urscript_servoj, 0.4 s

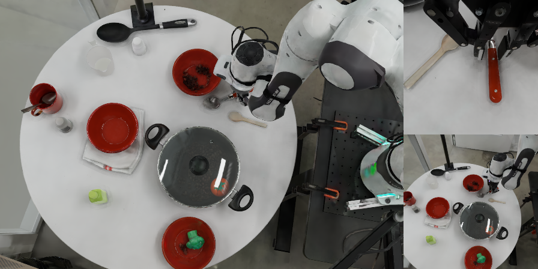R joints -31 47 3 -128 -19 174 -41, 444 -198 24, -1 1 -100, 52 -85 -1, 29. Camera 500 254 1437, 3 -21 -98, -98 -18 1
servoj([-0.5402, 0.8190, 0.0516, -2.2328, -0.3255, 3.0425, -0.7234])
rq_move(170)

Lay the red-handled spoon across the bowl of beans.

servoj([-0.5191, 0.8526, 0.0364, -2.1999, -0.3272, 3.0507, -0.7231])
rq_move(255)
